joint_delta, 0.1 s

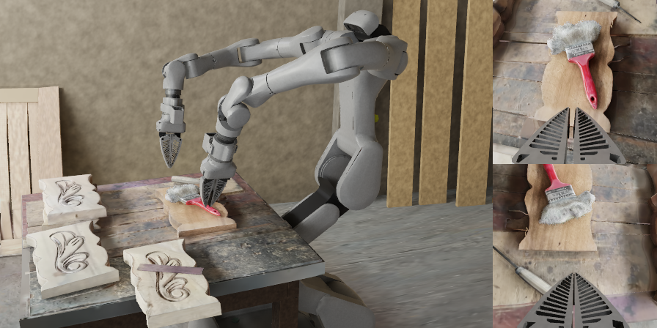R joints -17 -63 -73 -92 6 -24 71, 579 -276 93, 15 24 -96, 99 0 15, 0. L joints -22 43 124 -102 -61 38 -28, 542 81 88, 15 -31 -94, -98 -14 -11, 9. Camera 1000 1686 821, -32 -88 -34, -94 34 0

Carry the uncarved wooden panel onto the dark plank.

R499516488463493444501500 L479444527545554513433496
